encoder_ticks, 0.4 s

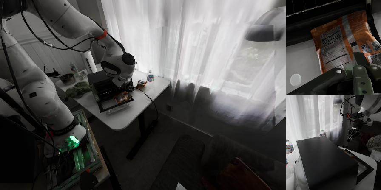R joints 2 -5 -2 -151 54 136 72, 416 103 183, 4 58 -82, 91 -35 -20, 0. Camera 154 -578 657, 42 66 -62, 81 -58 -7
2075,1994,2020,331,2661,3594,2864,0

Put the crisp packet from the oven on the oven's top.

2098,1976,2044,286,2659,3684,2786,0
